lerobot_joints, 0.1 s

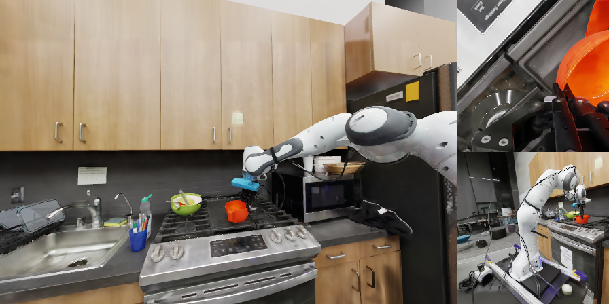R joints -35 40 38 -81 -28 121 77, 748 -92 313, 14 -3 -99, 93 35 12, 4. Camera 173 474 605, 80 -60 3, -60 -80 -1
{"j1.pos": -34.6, "j2.pos": 39.6, "j3.pos": 37.8, "j4.pos": -80.8, "j5.pos": -28.2, "j6.pos": 120.9, "j7.pos": 76.8, "grip.pos": 5}

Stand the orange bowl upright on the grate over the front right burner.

{"j1.pos": -34.6, "j2.pos": 39.9, "j3.pos": 37.8, "j4.pos": -80.4, "j5.pos": -28.0, "j6.pos": 120.9, "j7.pos": 76.9, "grip.pos": 0}
